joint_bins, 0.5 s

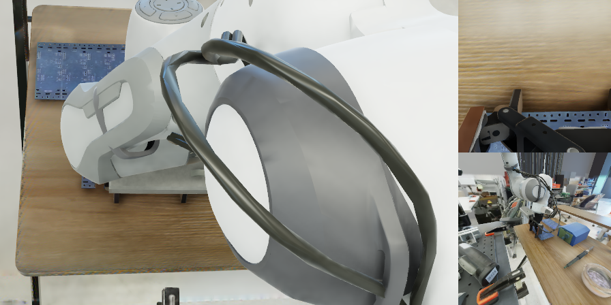R joints 13 49 3 -109 0 147 13, 517 164 0, -22 0 -98, -2 100 1, 90. Camera 151 217 859, 45 -17 -87, -6 -98 17

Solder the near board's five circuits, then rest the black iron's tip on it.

117 80 124 97 124 125 117 254
